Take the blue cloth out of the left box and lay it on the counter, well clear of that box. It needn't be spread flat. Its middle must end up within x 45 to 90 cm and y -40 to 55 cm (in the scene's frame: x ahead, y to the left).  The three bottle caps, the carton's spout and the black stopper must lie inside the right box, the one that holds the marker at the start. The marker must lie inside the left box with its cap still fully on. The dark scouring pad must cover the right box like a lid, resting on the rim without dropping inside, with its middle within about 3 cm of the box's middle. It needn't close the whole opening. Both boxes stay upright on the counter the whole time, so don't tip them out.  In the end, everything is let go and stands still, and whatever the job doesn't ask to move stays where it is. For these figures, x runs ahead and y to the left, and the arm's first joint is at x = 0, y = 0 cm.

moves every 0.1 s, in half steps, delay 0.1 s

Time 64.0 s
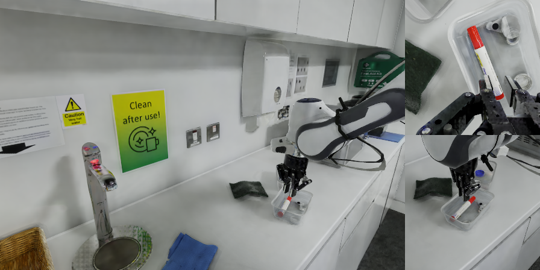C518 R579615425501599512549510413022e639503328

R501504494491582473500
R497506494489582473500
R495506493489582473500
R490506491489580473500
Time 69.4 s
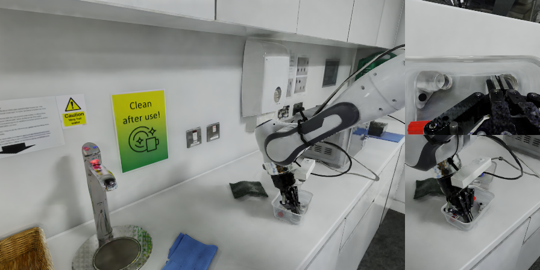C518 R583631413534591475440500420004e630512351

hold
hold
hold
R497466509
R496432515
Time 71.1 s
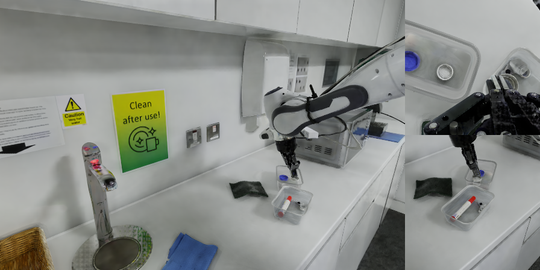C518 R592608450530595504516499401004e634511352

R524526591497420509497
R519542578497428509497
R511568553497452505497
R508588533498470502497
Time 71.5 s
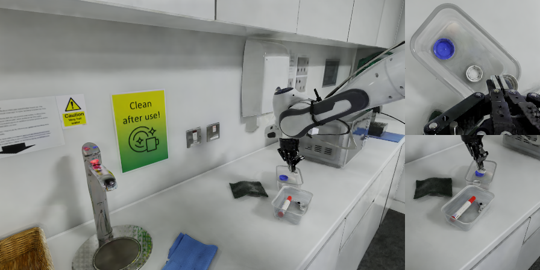C518 R595610462523596512546500411004e636512355

R502602514498482500497
R498608502498488500497
R500578500500492498514
R502546500500494498510
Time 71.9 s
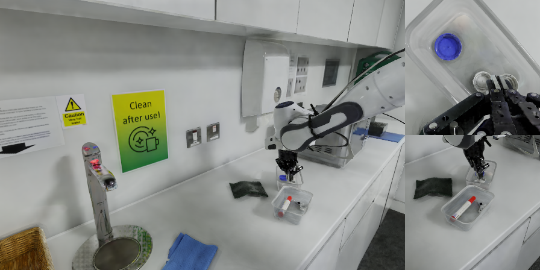C518 R595626465521597513553500415004e636515360

R502518500502496498509
R502504500
hold
hold
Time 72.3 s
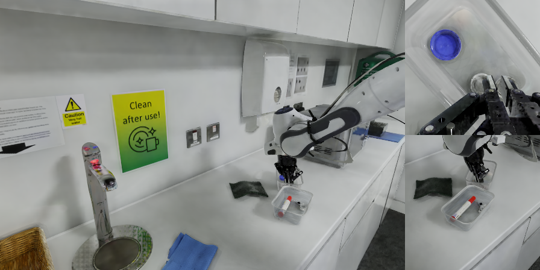C518 R595628465521597513554500416013e636516362

R503502495
R503500495
R503500495
R503498495
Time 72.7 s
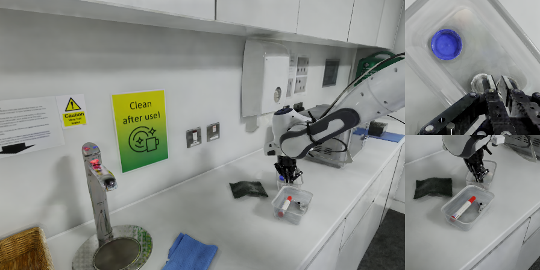C518 R595629465522597514555500416013e635516362

R503496495
R502496498
hold
hold
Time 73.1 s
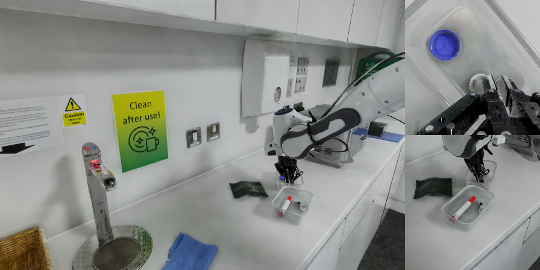C518 R595628465522596514555500416013e635516361

hold
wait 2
R499470506
R500440514
R499400508498504502500
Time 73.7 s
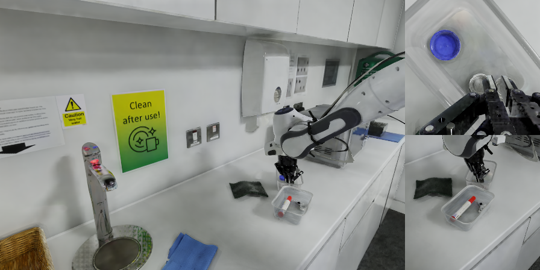C518 R595627465522596515555501416013e635515360

R499374496496510503500
R497392472495532507500
R496422452494552513500
R494462430493568517500
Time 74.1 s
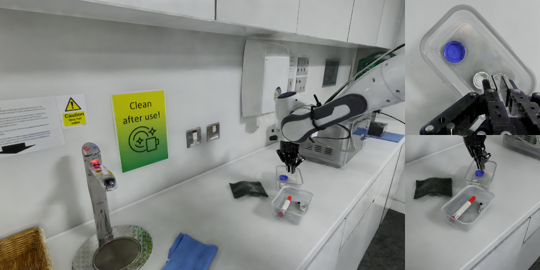C518 R595611465521597516548504413013e636512355

R494486416493574517500
R496500403493578517494
R498502395495580517494
R498498391495580517494
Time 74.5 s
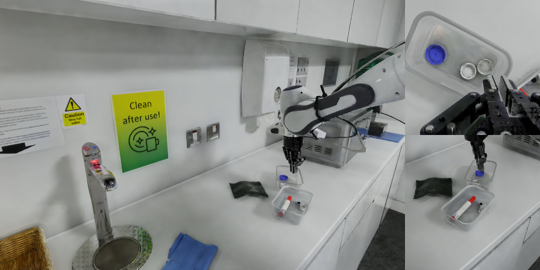C518 R594609456515598508515506401010e637509349

R497494389497580517500
R498494393497580519500
R497498397499580518500
R497506409501578518500
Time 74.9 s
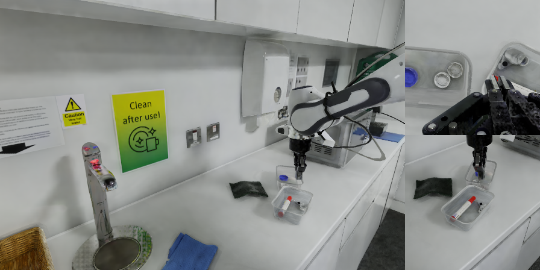C518 R594609441509600501475503403007e639505339

R494512420501578518500
R494534438500556514500
R492554453499534508500
R493546469499518506500
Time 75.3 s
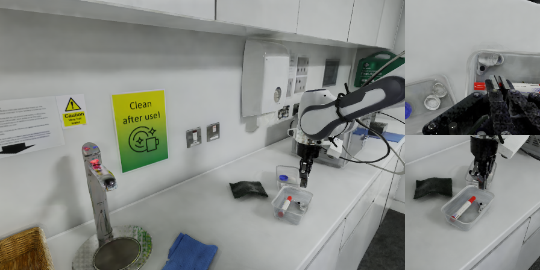C518 R594611431502600500445501417007e641503330

R491530481499510504500
R488510492499506504500
R487500496
R487496498
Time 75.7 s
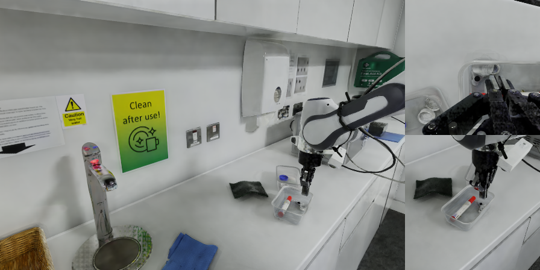C518 R594617428501600500442501419007e641503330

R487496498
R489496498
R494496499
R496498501
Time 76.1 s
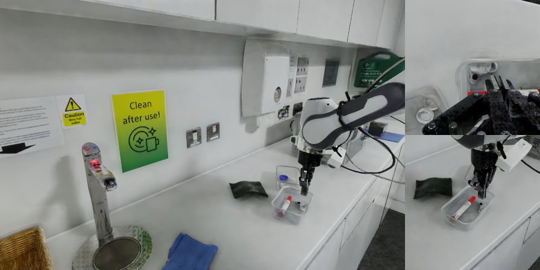C518 R593616427500600500440500420007e641503329

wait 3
R500524500
R502548500
R502564500
R502572500
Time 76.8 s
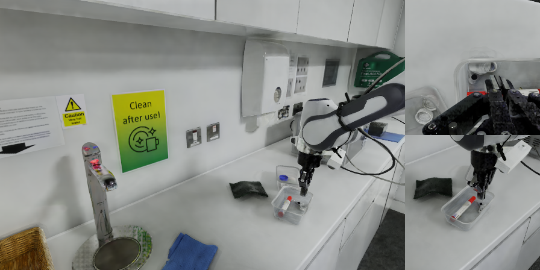C518 R593619427499600500440500420007e641503331

R500570502
R501564504
R501546506
R503530506
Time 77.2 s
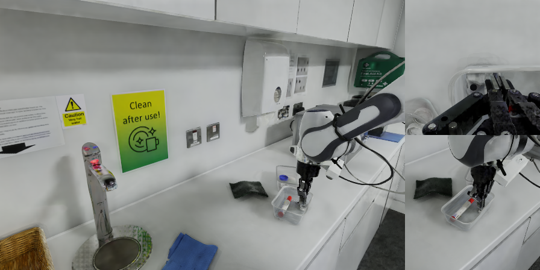C518 R592628427498600499440498420007e640504335

R503516504
R505510503
R505508503
R505508503
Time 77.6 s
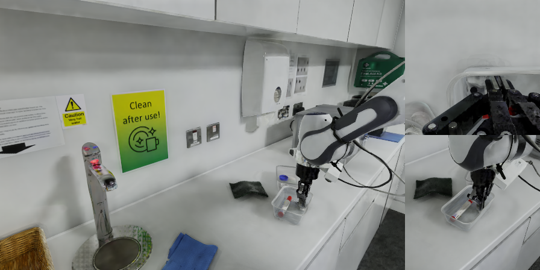C518 R592629427499600499440499420007e640504336

R504508501
R502506500
R502506500
R502506500
